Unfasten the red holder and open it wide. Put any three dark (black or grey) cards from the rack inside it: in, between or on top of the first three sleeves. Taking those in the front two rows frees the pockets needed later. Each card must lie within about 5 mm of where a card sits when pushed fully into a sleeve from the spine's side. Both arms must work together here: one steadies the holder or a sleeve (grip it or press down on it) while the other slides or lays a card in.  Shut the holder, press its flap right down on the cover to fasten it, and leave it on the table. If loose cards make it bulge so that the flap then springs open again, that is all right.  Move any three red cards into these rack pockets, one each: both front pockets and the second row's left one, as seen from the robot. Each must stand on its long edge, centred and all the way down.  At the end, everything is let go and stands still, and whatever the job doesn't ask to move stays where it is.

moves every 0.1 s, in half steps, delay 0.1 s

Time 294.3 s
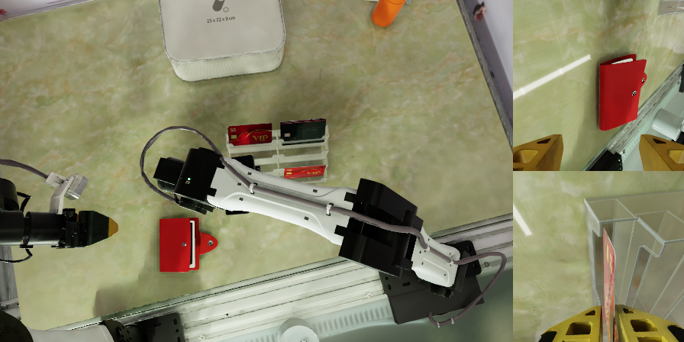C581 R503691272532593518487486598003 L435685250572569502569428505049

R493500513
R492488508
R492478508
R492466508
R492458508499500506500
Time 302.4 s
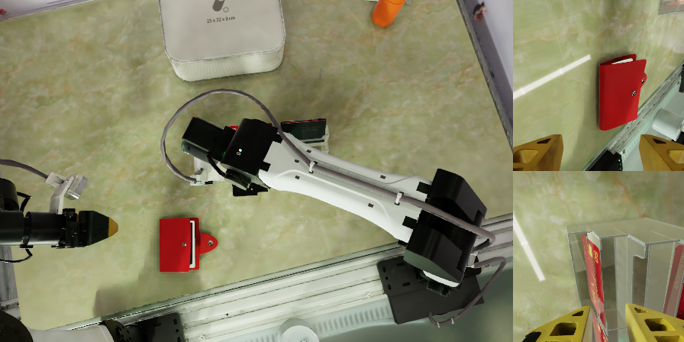C581 R500682279497599511493489599021 L435685250572569502569428505049

R517430559498498489500
R524462547497496487500
R528482531495496485500
R523486524496496489500
R516484518498496491500
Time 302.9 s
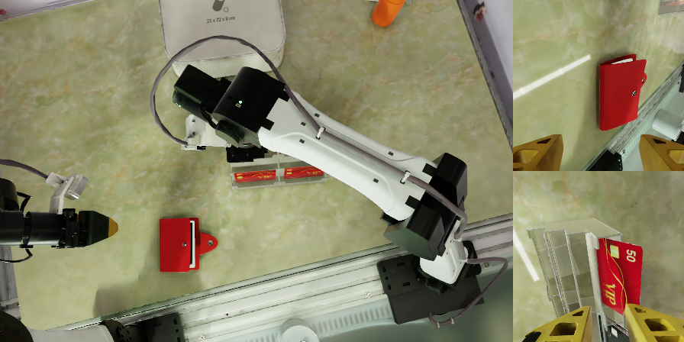C581 R499672290498599512494488599021 L435685250572569502569428505049

R514484518499496494500
R512484519
R512488519
R512488521
R512488521
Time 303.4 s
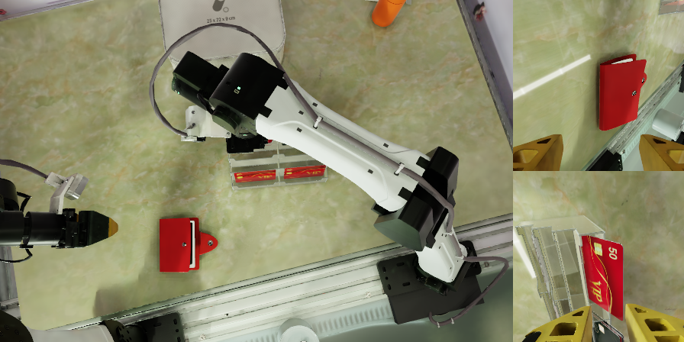C581 R499671294499599511493488599021 L435685250572569502569428505049

R510486521
R511488513
R512490509
R514490503
R512490503
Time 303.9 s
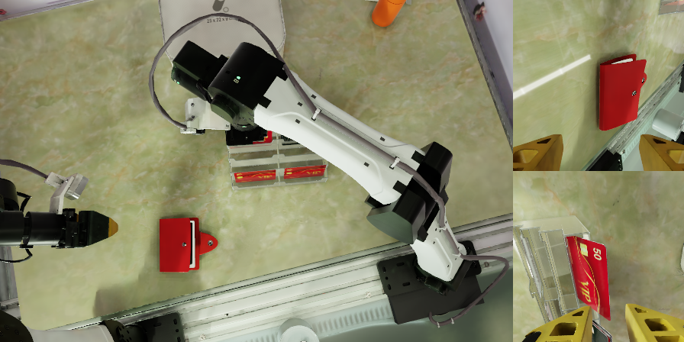C581 R499670296499599512493488599021 L435685250572569502569428505049

R512490503
R509490504
R509494504
R507496504
R504500499
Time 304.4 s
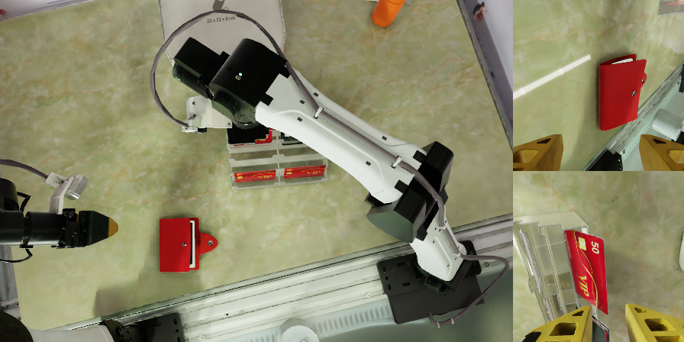C581 R500669297500599511492489599021 L435685250572569502569428505049

hold
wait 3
R498516502
R500530502
R500532502
R497532503
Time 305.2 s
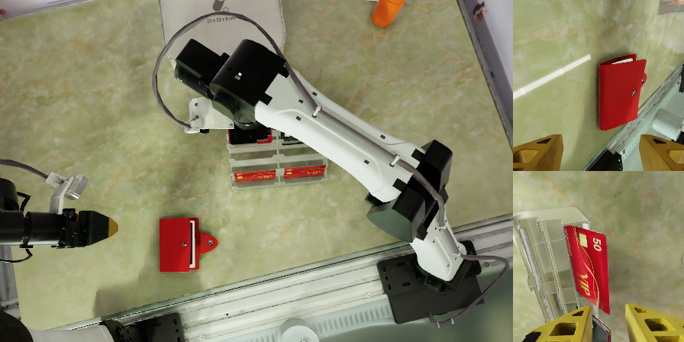C581 R501672296503599510492490599021 L435685250572569502569428505049

R492522508506500508500
R492520508506500508500
R494512509506500508500
R491500510508500510500
R492498508508500510500
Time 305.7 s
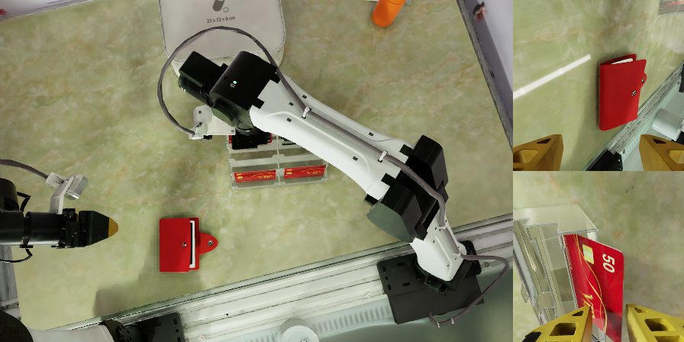C581 R501679296505599509491492599021 L435685250572569502569428505049

R494498507506500510500
R495496505506500510500
R495492505506500510500
R497488505506500510500
R495484505506500510500
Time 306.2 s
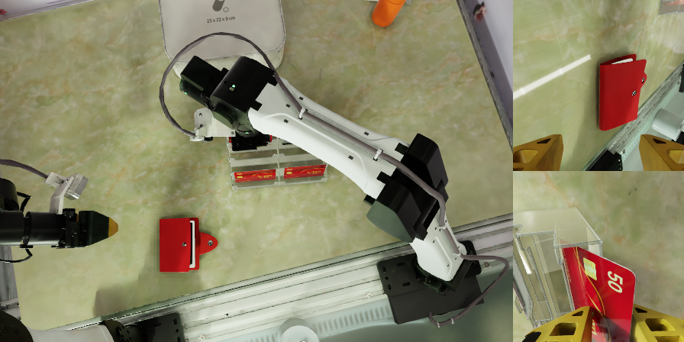C581 R501683296505599509491492599021 L435685250572569502569428505049

R495482505506500510500
R495480505506502510500
R495480505506502510500
R495480505506500510500
R495480505506500510500
R495482505504502509500
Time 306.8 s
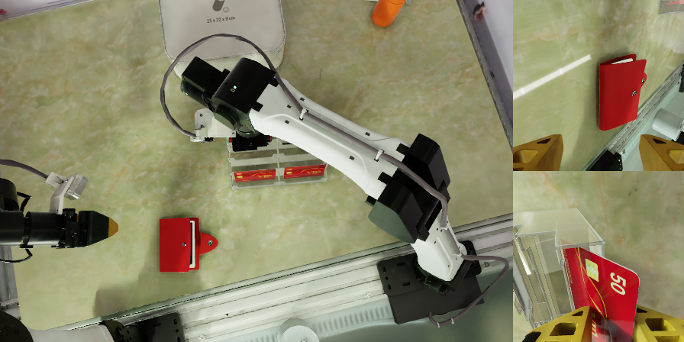C581 R501683297504599510491491599021 L435685250572569502569428505049

R497484505505500507500
R500488502
R502496498
hold
R503502497
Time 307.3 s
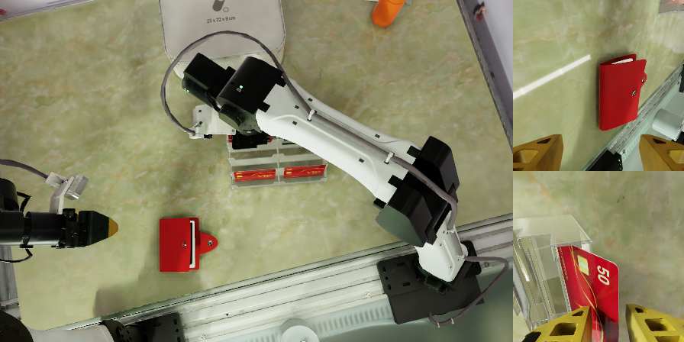C581 R500680298500599512492488599021 L435685250572569502569428505049

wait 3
R501502494
R502502490
R503500486
R499496485500502500500
R496490483
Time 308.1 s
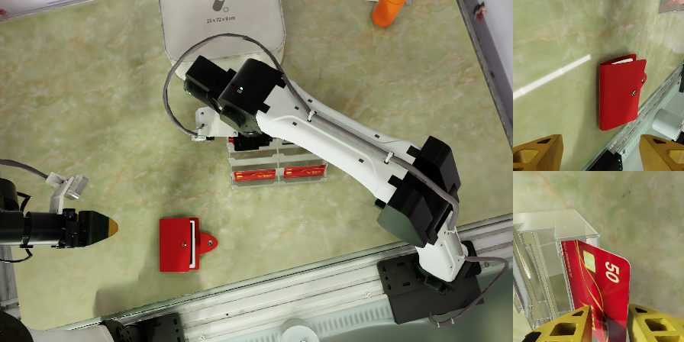C581 R502681297501599511491489599021 L435685250572569502569428505049

R497486479
R498488475498502502500
R496488470494502501500
R496490464492504500500
R497494460488504497500
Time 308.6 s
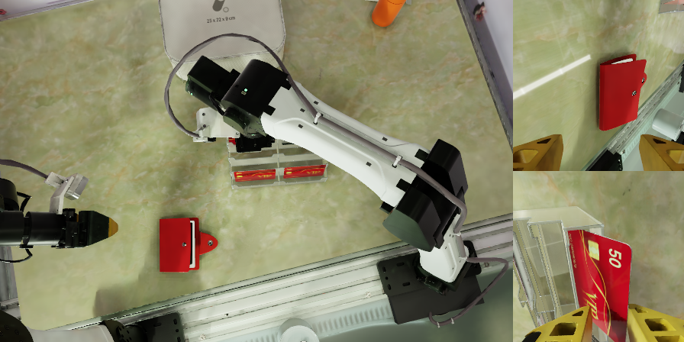C581 R502679296500599512491488599021 L435685250572569502569428505049

R496494462488504499500
R495494468490502500500
R494494474492502500500
R493492476494504501500
R493492476493504503500
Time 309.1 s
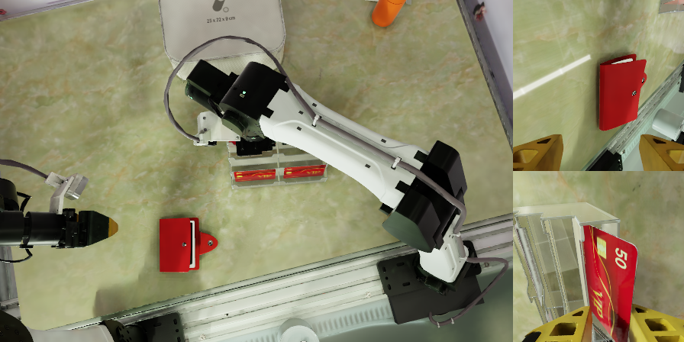C581 R503679294502599510491490599021 L435685250572569502569428505049

R491492477493502503500
R491492488493502503479
R493492503496502501479
R494494509498502502493
R498504508
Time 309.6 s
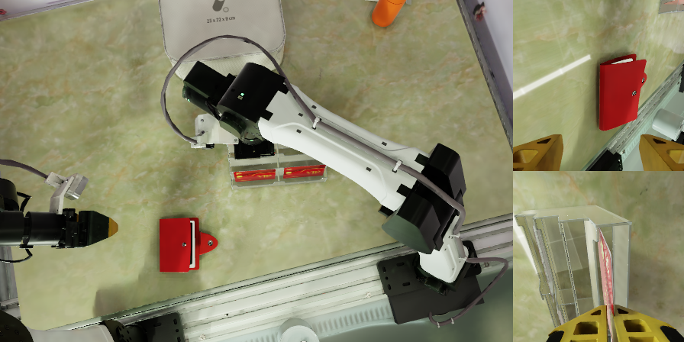C581 R502677292501600508492492599000 L435685250572569502569428505049

R499496506
R499480504
R500460502
R500452500
R505472479495502495500
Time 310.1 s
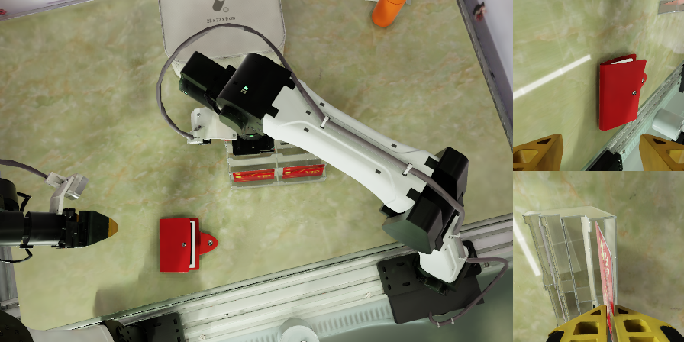C581 R501669292498600509492491599000 L435685250572569502569428505049

R512500458492502490500
R516538438489500487500
R513542433490500490500
R506528454
R491526484501504504500
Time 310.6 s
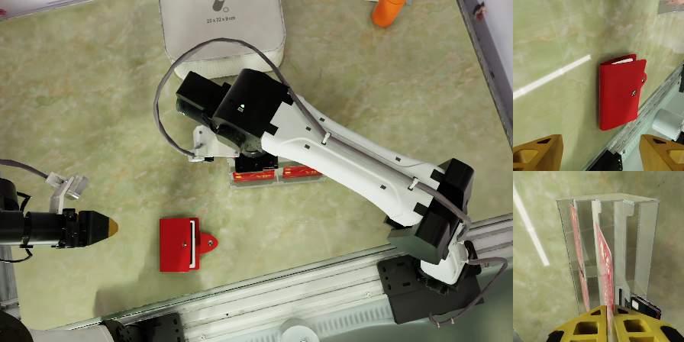C581 R504668283504600504491496599000 L435685250572569502569428505049

R489532502503504507500
R490542506503504505500
R490538506503502505500
R488530508503502507500
R488524508505502507500
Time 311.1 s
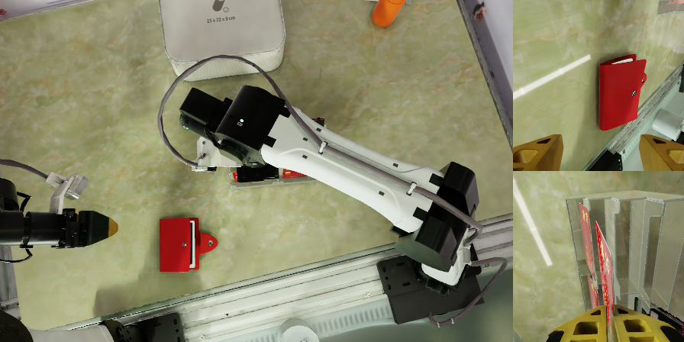C581 R504674280505600504492497600000 L435685250572569502569428505049

R488522508505502507500
R490524508503500505500
R490526508
R490524506
R493520505
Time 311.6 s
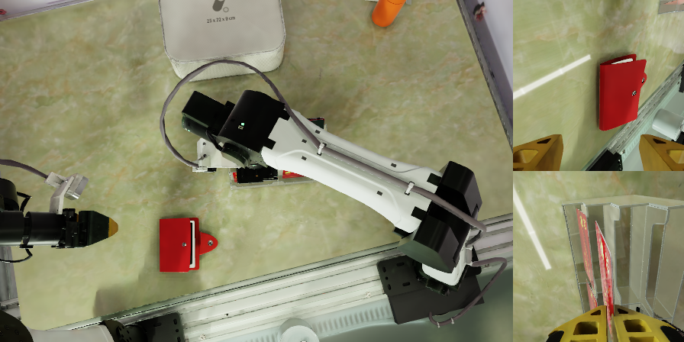C581 R504676281503600505493496600001 L435685250572569502569428505049

R493516505
R495514505
R495514505
R495514503
R495510503
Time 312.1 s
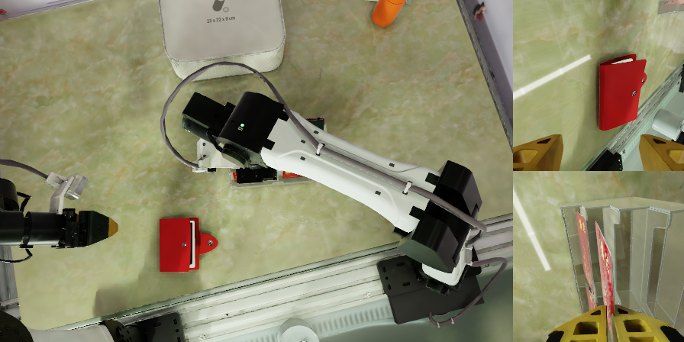C581 R503678281502600505493495600001 L435685250572569502569428505049

R497508503
R497504503
R500504502
hold
hold
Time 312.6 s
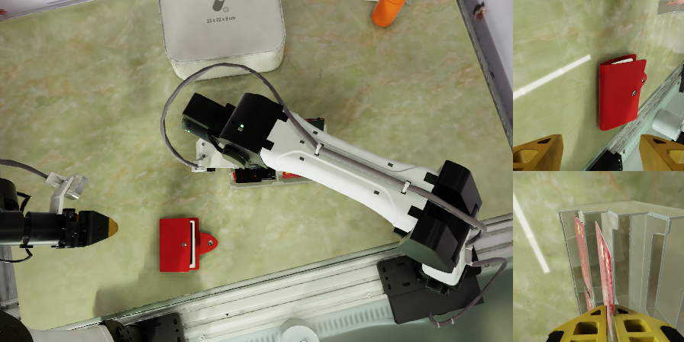C581 R503678281501600505493495600001 L435685250572569502569428505049

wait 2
R504506501503500497500
R504512501506502493500
R506516501509502490500
R504518501511502488500
R505518503509502490500
R506516508506504491500
R506516510506504493500
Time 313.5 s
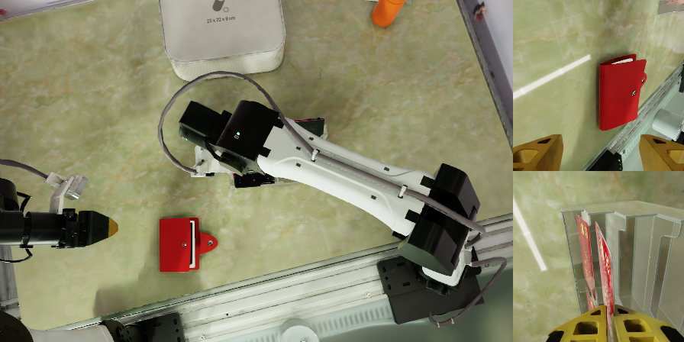C581 R502679280503600508491493599001 L435685250572569502569428505049

R506514510506504493500
R506516508504504493500
R506514508504504493500
R505514505503504495500
R503514503501502494500
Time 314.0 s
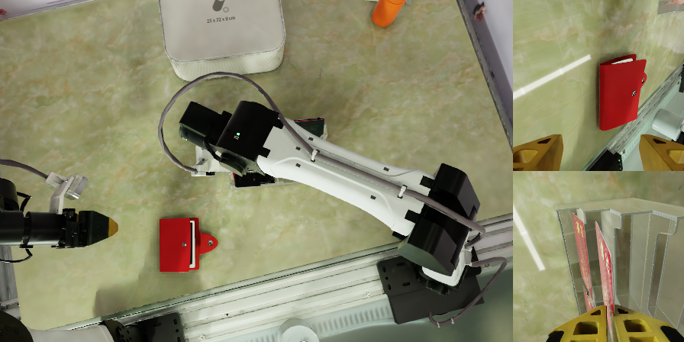C581 R503679281504599509492491599001 L435685250572569502569428505049

R502514500
R500512500
R500506500
hold
hold
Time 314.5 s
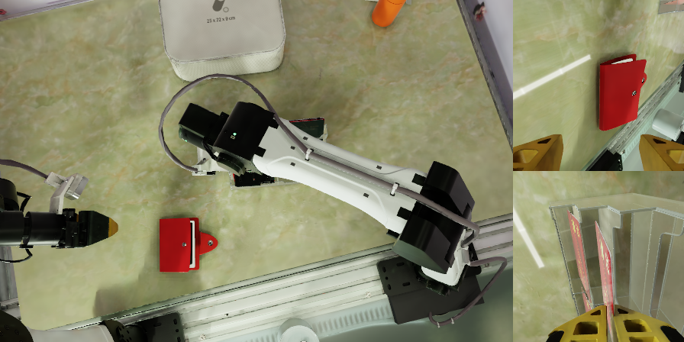C581 R503681281507599510493491599001 L435685250572569502569428505049

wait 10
R500504500
R500508500
R500516500
R500524500
R500530500
R500534500
R500532500
R500534500
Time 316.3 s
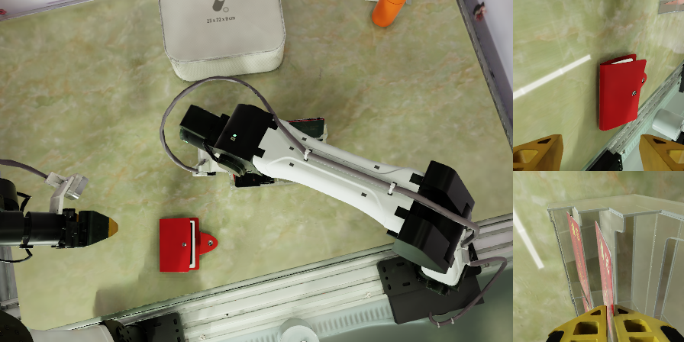C581 R503683281506599510493491599001 L435685250572569502569428505049

R502536500
R502536500
R500530500
R500522500
R502518500
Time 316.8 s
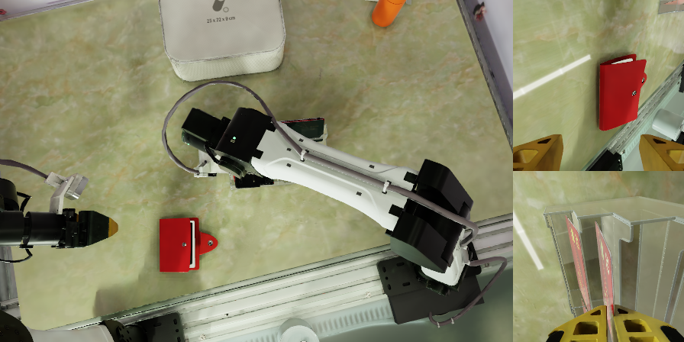C581 R503686281506599510493490599001 L435685250572569502569428505049

R502516498
R504516499
R504516499
R504514499
R500508500
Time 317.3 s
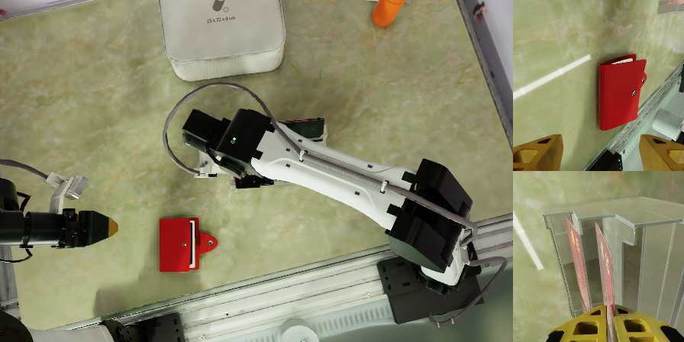C581 R503688281507599510493491599001 L435685250572569502569428505049

R500504500
hold
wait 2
R502502500
hold
R500502500500500500514
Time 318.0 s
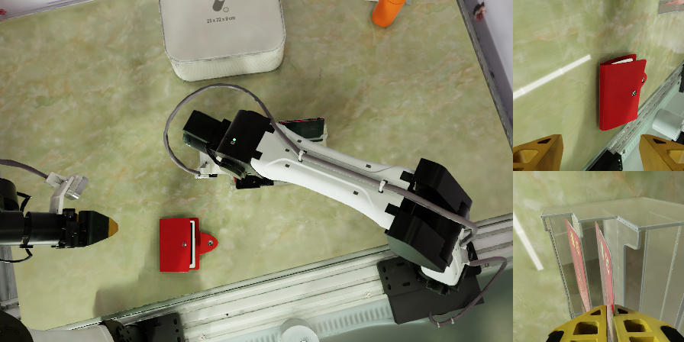C581 R503689281506599510493491599001 L435685250572569502569428505049

R500502500500500500509
R500500500500500500505
hold
hold
hold
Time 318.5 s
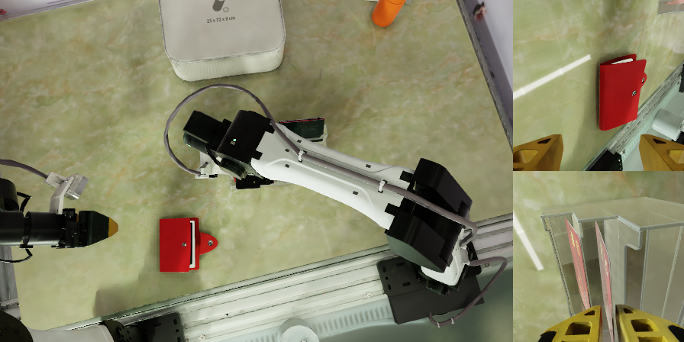C581 R503689281506599510493491599007 L435685250572569502569428505049

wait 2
R500496508
R499494514
R499480512
R496464507
R508442502503500503510
R522430495505500503510
R552438487510498502506
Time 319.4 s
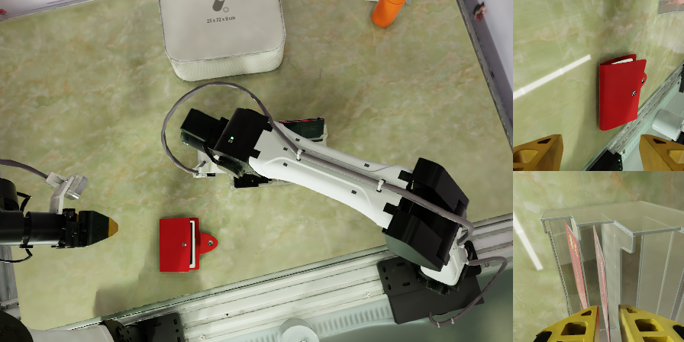C581 R503688281507599510492491599014 L435685250572569502569428505049

R578440483517498508500
R570444489519498508500
R553452500523498516500
R537464510527498518500
R535474508522500513500
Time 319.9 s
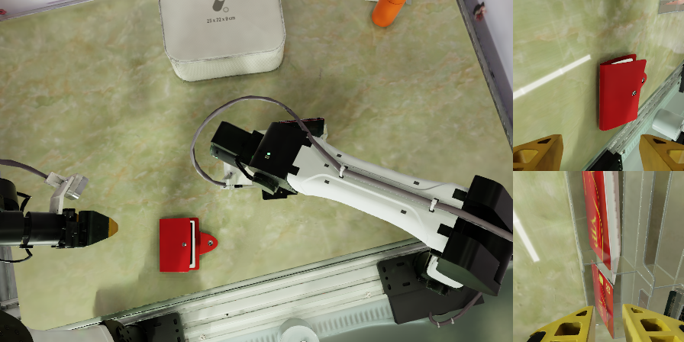C581 R516684276508599514491487599017 L435685250572569502569428505049

R526472512523500516500
R515472516525500518500
R520476513523498516500
R515474516521498515500
R508472518521500515500
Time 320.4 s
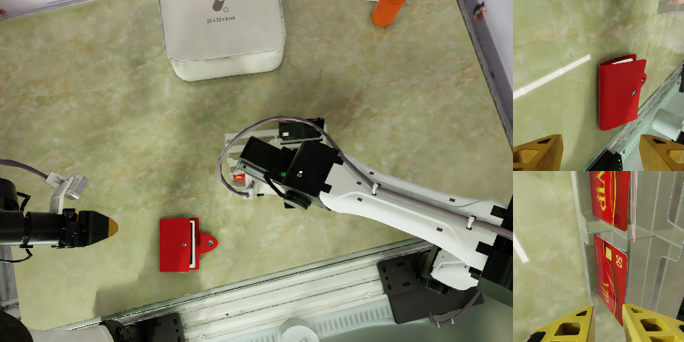C581 R525686275506598521490480597017 L435685250572569502569428505049

R507472516519500515500
R507472516519500515500
R507472514517500514500
R507474514517500514500
R501472515515500514500
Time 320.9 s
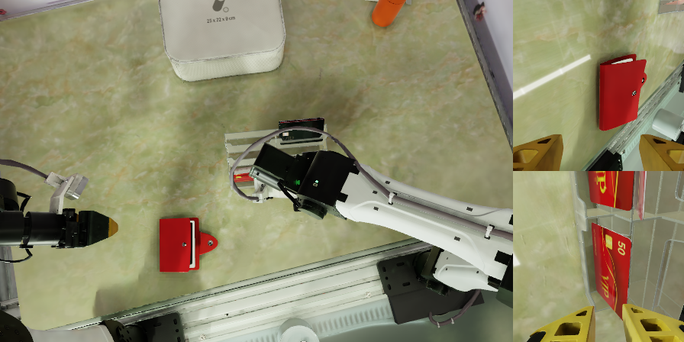C581 R528687275504597526490475596017 L435685250572569502569428505049

R496470516514500511500
R493468515514500511500
R493468515512500511500
R495468513512500511500
R497468514510502510500
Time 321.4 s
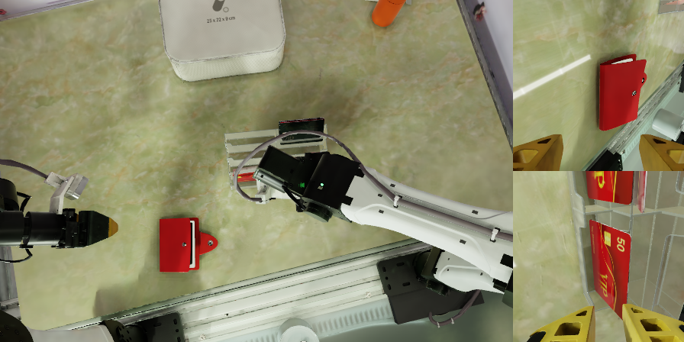C581 R529687275503596528490472596017 L435685250572569502569428505049

R498474510508500508500
R496484507505500505500
R499494504
R500500502
hold
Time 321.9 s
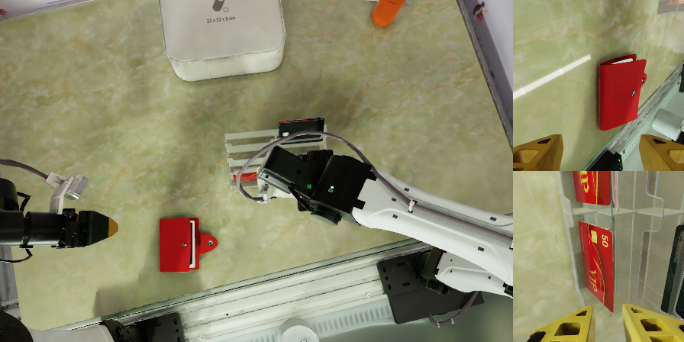C581 R528684276499595532491468594017 L435685250572569502569428505049

R498514510
R499526514500502500500
R501526515
R501532515
R499536514
R499540512
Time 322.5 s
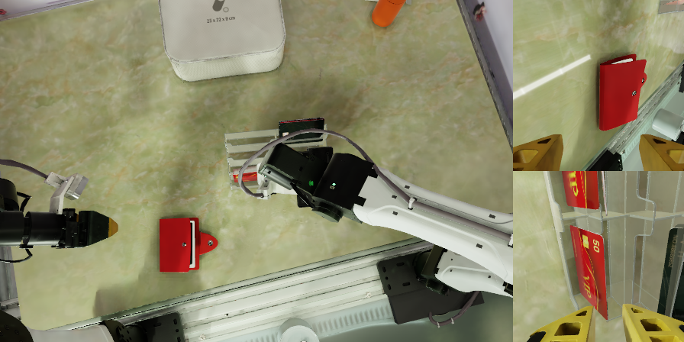C581 R528685278497594533492467594017 L435685250572569502569428505049

R500544508497502495500
R501542504495502495500
R502538502495502495500
R502536502495502495500
R502540500495502495500
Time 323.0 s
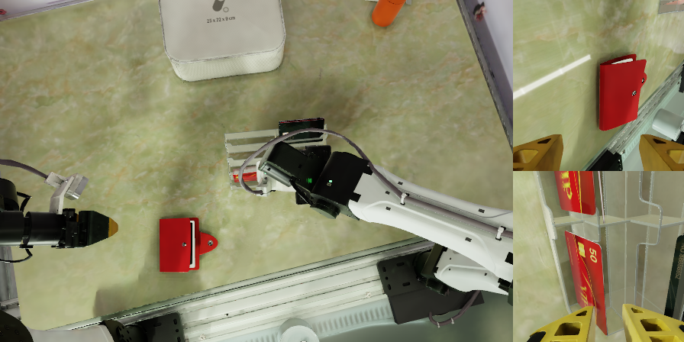C581 R527688280497594534493466594017 L435685250572569502569428505049

R504538499495500493500
R504534499495500493500
R504528499495502495500
R504524499495502495500
R504524499495502493500
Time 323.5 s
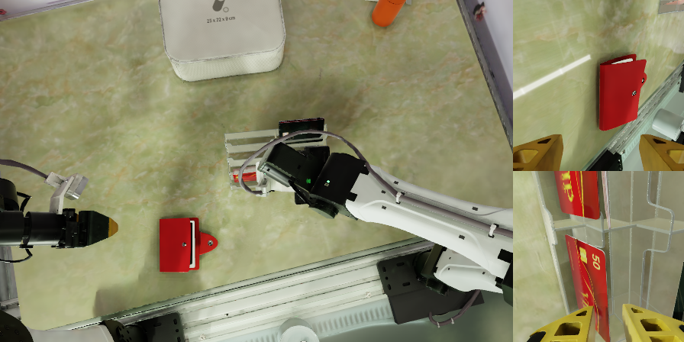C581 R527690280496594534493466594017 L435685250572569502569428505049

R507524497495502493500
R504520499495502495500
R504512499
R502504500
hold
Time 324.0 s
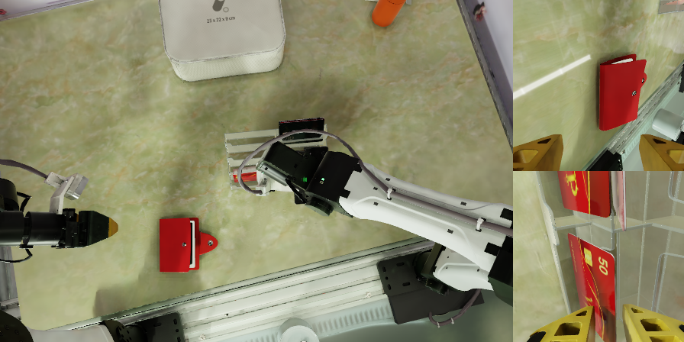C581 R528693280499595532492468594017 L435685250572569502569428505049

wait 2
R499502494496500499500
R500504490492498500500
R499502485490498500500
R500502484485498501500
R499500477482498500500
R500500471476498499500
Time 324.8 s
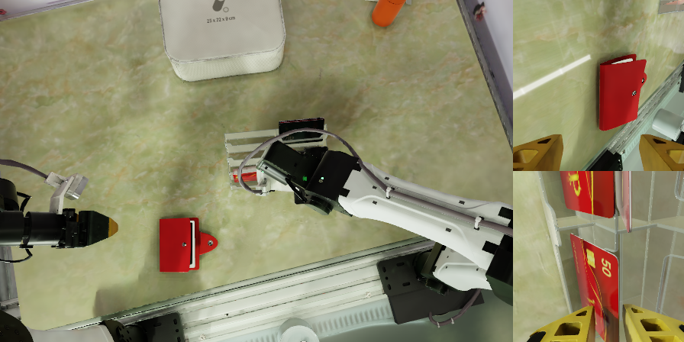C581 R528694280499595530492470595017 L435685250572569502569428505049

R499496467474498498500
R495492468475498501500
R494488474479498501500
R494488480485498501500
R495488487490498500500
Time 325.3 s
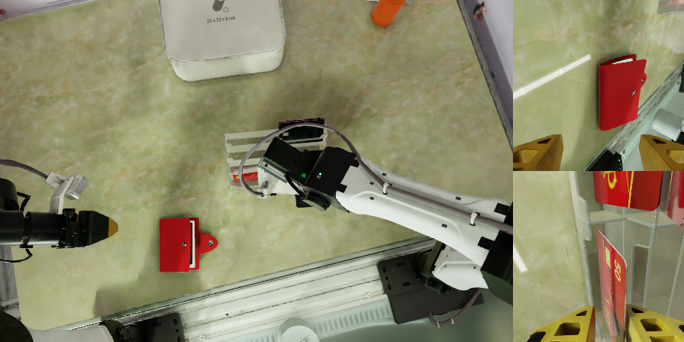C581 R529695276501598520492480598017 L435685250572569502569428505049

R494486490492498500500
R492486492493498503500
R490486498493498503483
R493488503496500501483
R497492503496500499495
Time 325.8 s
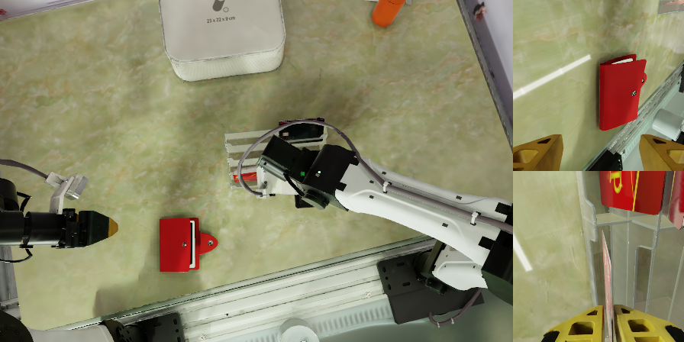C581 R528694275500598518492483598002 L435685250572569502569428505049

hold
R500496498
R496494499
R494494501
R494496501
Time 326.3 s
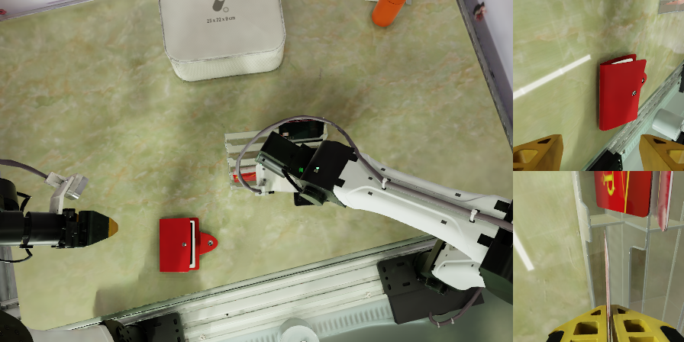C581 R528694276501599516493484598000 L435685250572569502569428505049

R496498499
hold
hold
hold
hold
hold
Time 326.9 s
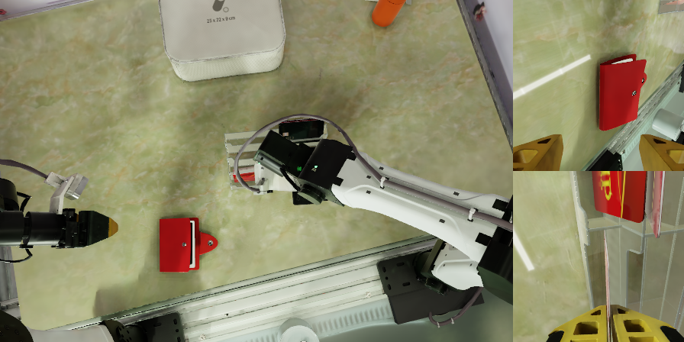C581 R527693276501599516493484598000 L435685250572569502569428505049

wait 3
R499500496
R497502493
R497502493
R499504496
R498504498
R498504498
R498504498500500502514
R498502498500500502509
R500502498502500502505
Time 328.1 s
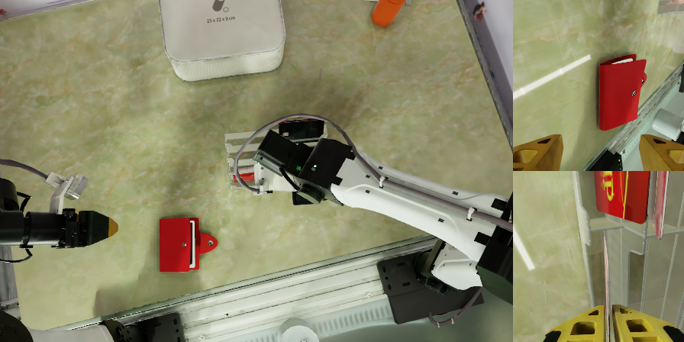C581 R527693276501599515492485599007 L435685250572569502569428505049

hold
hold
hold
hold
hold
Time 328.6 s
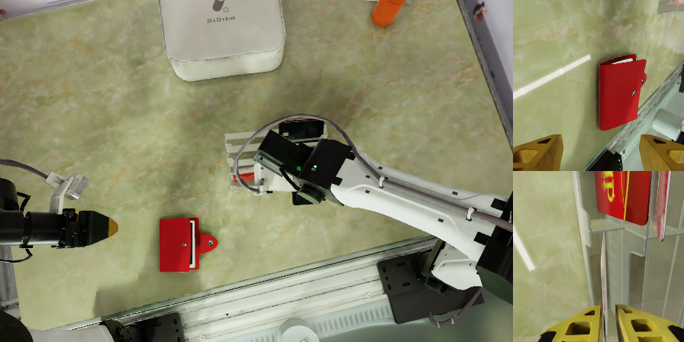C581 R527694276501599515492485599007 L435685250572569502569428505049

R498496508
R496492516
R497492524
R493490529
R493480529
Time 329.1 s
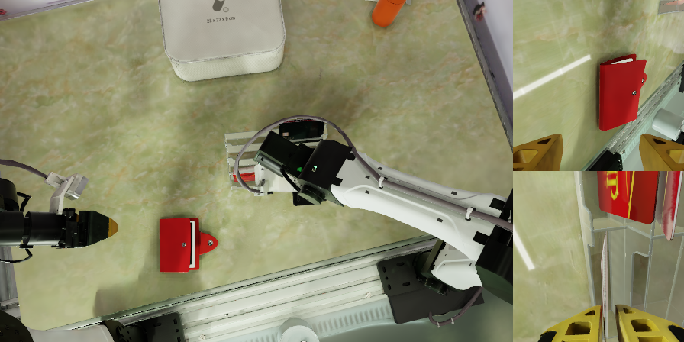C581 R527694276501599515492485598007 L435685250572569502569428505049

R489470528
R489454514
R489440502
R471446483
R449456470
